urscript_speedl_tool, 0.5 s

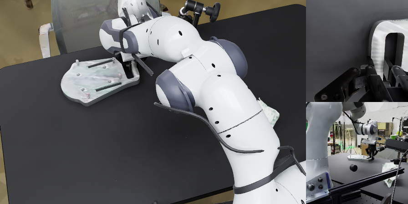R -65 1217 1003, -1 100 -2, -96 -1 -28, 22. Camera 1251, 0 82 57, 100 0 0

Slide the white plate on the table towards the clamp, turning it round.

speedl(in_tool([0.000, 0.001, 0.000, 0.00, 0.01, 0.01]), a=5)
rq_move(254)
